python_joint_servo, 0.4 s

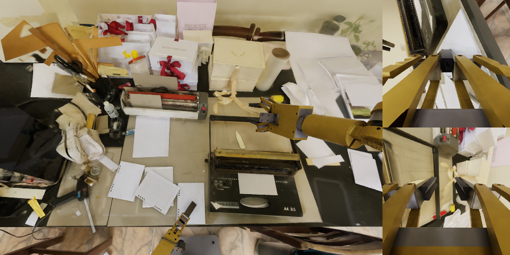R joints -16 56 31 -94 44 89 -27, 631 -222 206, 64 13 -76, 77 -7 64, 43. L joints 78 82 -7 -99 42 66 19, 334 6 20, 67 -55 -50, -39 32 -87, 0. Camera 306 34 703, 47 -5 -88, -4 -100 4
right.servo_j([-0.271, 0.980, 0.545, -1.637, 0.762, 1.554, -0.467])
right.gripper.move(0.043)
left.servo_j([1.355, 1.427, -0.118, -1.728, 0.726, 1.155, 0.337])
left.gripper.move(0.000)

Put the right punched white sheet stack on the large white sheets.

right.gripper.move(0.045)
left.servo_j([1.393, 1.433, -0.094, -1.751, 0.752, 1.184, 0.342])
